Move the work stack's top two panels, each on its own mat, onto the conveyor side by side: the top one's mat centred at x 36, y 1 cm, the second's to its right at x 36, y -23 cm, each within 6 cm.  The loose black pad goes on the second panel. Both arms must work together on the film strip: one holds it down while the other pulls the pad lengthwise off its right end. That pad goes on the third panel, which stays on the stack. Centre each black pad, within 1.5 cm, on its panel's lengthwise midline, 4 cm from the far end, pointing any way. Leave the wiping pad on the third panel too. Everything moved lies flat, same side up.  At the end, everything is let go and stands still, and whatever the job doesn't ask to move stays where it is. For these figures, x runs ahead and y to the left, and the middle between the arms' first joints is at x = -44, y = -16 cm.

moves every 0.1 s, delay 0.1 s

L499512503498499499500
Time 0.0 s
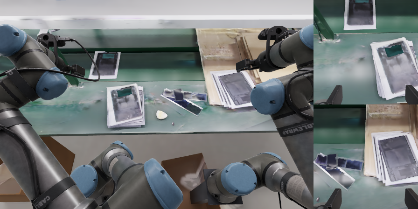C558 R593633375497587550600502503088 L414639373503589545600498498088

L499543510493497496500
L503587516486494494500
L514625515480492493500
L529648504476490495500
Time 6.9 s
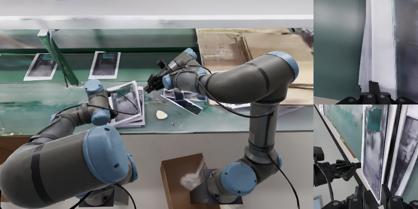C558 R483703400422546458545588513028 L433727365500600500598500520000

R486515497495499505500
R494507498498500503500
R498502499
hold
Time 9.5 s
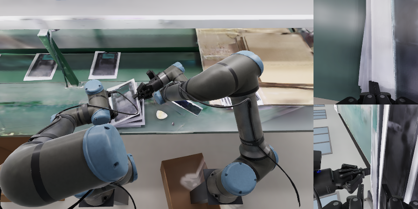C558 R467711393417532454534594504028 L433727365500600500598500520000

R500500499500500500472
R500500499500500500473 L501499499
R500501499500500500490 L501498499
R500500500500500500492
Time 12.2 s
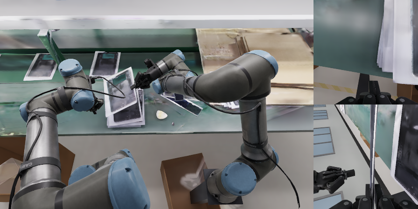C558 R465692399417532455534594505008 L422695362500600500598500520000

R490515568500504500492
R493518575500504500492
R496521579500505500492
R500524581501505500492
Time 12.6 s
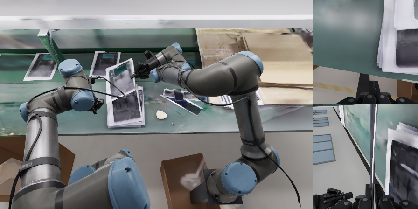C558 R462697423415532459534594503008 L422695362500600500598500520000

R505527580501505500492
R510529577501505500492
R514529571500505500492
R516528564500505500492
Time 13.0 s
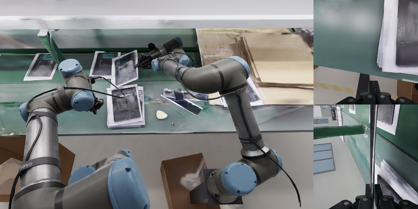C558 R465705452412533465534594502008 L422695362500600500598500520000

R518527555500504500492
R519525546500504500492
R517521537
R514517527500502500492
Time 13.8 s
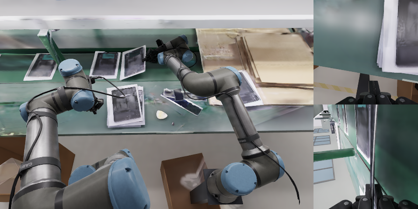C558 R475717476410533471534594501008 L422695362500600500598500520000

R501502500
R501502500
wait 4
R500506500
R500511500
R500516500502500499518
R501516501503500498518
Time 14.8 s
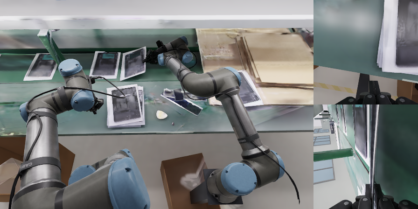C558 R475720476410533471534594501008 L422695362500600500598500520000

R502516500503500497518
R503515500504499496508
R505515501507499495500
R507514502509499494500
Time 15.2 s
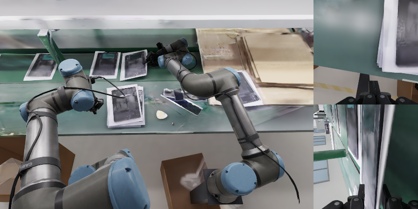C558 R477726476412537472538593505026 L422695362500600500598500520000

R506512502508499494500
R509505503505499496500
R512499504502499498500
R515493505
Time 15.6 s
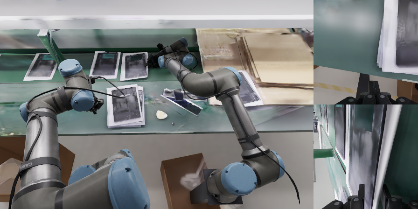C558 R480731477415545474544589512026 L422695362500600500598500520000

R516493507
R515493507
R515494507
R514496505
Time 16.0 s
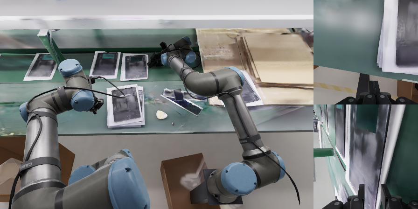C558 R485730479415545474544589512026 L422695362500600500598500520000

R510475504
R507454503
R505437503
R505437503
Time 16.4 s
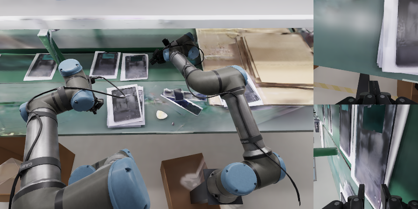C558 R489720479415545474544589512026 L422695362500600500598500520000

R503459502
R501480501
R500496501
R500497501
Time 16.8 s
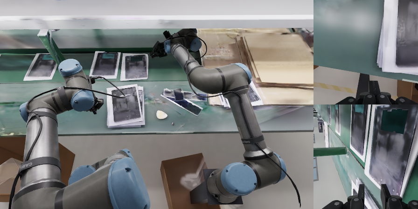C558 R490708480415545474544589512026 L422695362500600500598500520000

R500497501
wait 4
L499500504
L496502516
L492505534
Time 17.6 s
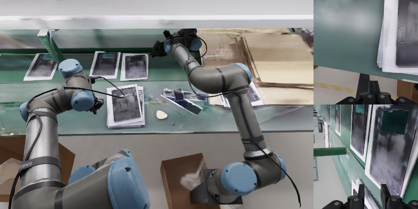C558 R490707480415545474544589513026 L422695363500600500598500520000

L490511552
L489519565500501500500
L491529574
L494538578500502500500
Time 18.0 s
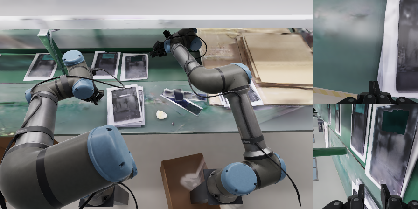C558 R490707480415545474544589513026 L419700381500600500598500519000

L499545577
L502549570500502500500
L505549559
L506542546
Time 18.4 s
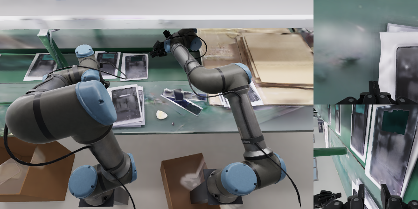C558 R490707480415545474544589513026 L419716408500600500598500517000

L505529529
L503513513
L502503504
hold
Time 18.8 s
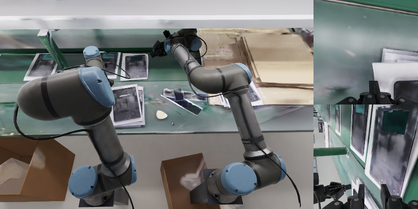C558 R490707480415545474544589513026 L420726417500600500599500517000

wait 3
L500501500
L500502500
L500503500
L500503500
L500504499
L500504499
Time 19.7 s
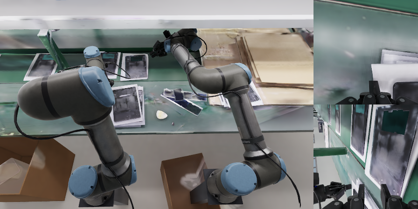C558 R490707480415545474544589513026 L421726418500600500599500517000

L500504499
L500503500
L500503500
L500504500
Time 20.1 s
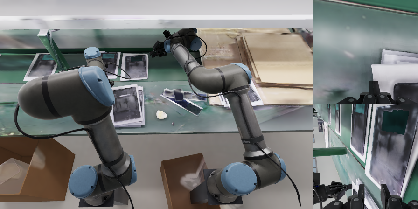C558 R490707480415545474544589513026 L421727418500600500599500517000

L500504500
L500504499
L500504499
L500504499
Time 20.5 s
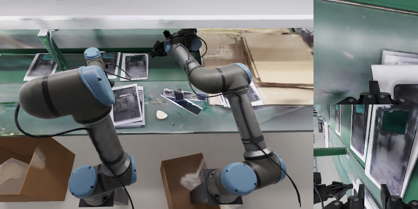C558 R490707480415545474544589513026 L421728418500600500599500517000

L500504500
L500503500
L500504499
L500503499
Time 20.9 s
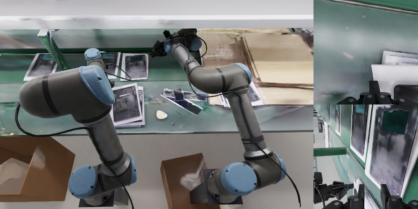C558 R490707480415545474544589513026 L421729418500600500599500517000

L500503499
L500503500
L500504500
L500504499
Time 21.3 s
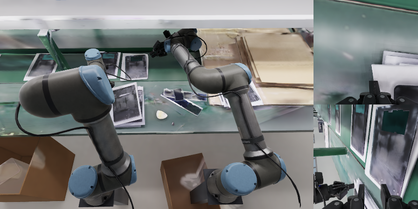C558 R490707480415545474544589513026 L421730418500600500599500517000

L500502499
L500502499
hold
hold
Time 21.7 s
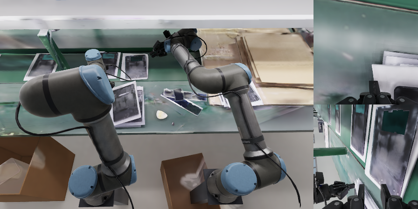C558 R490707480415545474544589513026 L421730418500600500599500517000

hold
hold
R499501498
R496502493
R491503485499499501500
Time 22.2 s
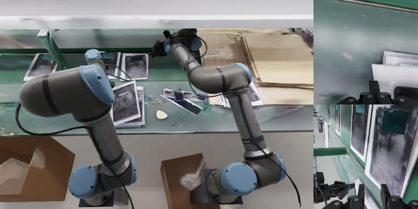C558 R490707480415545474544589513026 L421731418500600500599500517000

R485505476
R482506467498498502500
R481507458498498501500
R480507450498497502500
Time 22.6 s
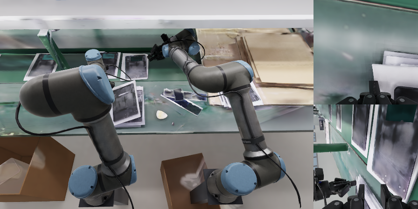C558 R485709471414544472542590512026 L421731418500600500599500517000

R482508442497497501500
R484507434497497502500
R488506428497497501500
R491506424497496502500
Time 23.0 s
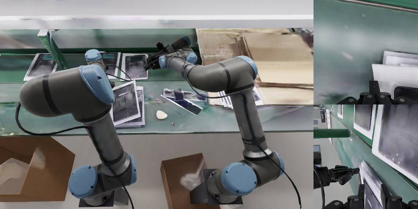C558 R478712451415541468540591511026 L421731418500600500599500517000

R495505422497496501500
R499504422497496502500
R503503423497497501500
R506502429497497501500
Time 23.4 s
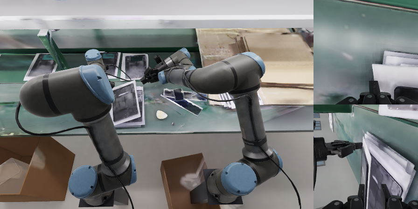C558 R476713427415539464538592510026 L421731418500600500599500517000

R508501436497498501500
R508500447498498501500
R507501458
R504500474
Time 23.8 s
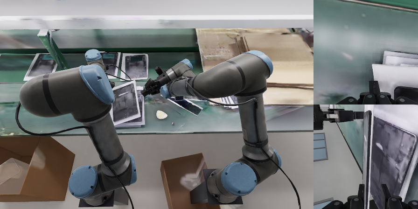C558 R478714402416536460536593508026 L421731418500600500599500517000

R502501488
R500500496
hold
hold
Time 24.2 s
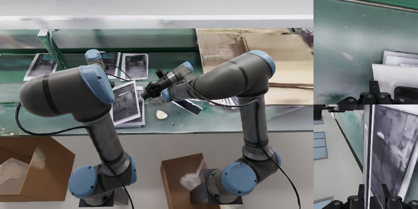C558 R479713397416536459536593508026 L421731418500600500599500517000

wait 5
R495502497499500502500
R489503494498500504500
R485504492497500506500
R488503493497500505500
R488504493498500502500
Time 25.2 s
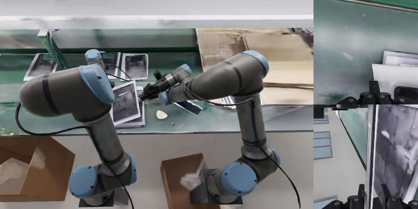C558 R475714395414531459531595506026 L421731418500600500599500517000

R487504493
R485505492
R490504495
R490503496
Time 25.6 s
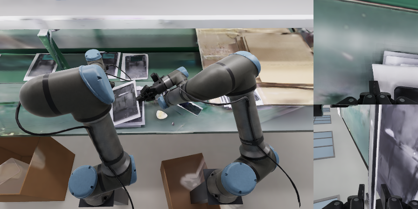C558 R470715392414530458530595505026 L421731418500600500599500517000

R489503495
R485503493
R490503496
R495502499500500500474
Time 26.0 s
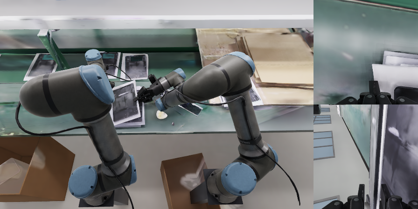C558 R466716390414530458530595505026 L421731418500600500599500517000

R499501501500500500474
R500501501500501500475 L500499500
R500500501500501500492 L500498500
R500501500500500500492 L500498500
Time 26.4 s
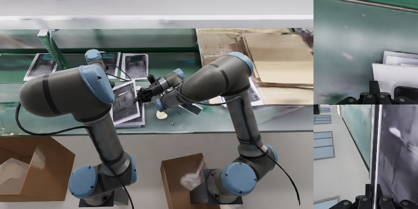C558 R466716390414529459530595505008 L421731418500600500599500517000

R500501500500500500492 L500497500
R500488500 L494476500
R500475501 L489454498
R500463500 L484437498
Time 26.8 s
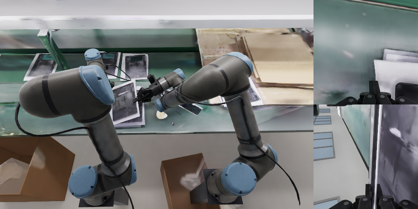C558 R466714390414529459530595505008 L420727417500600499599500517000

R500459500 L485438497
R500454500 L484438498
R500453499 L484438497
R500450500 L484438497
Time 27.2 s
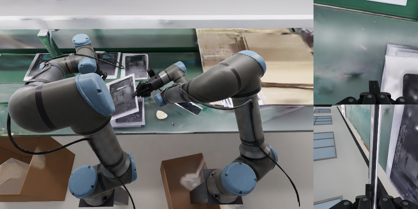C558 R466702391414529459530595504008 L415708416500600499599500517000

R500449500 L484438497
R500466500 L490460499
R500484500 L495481500
hold
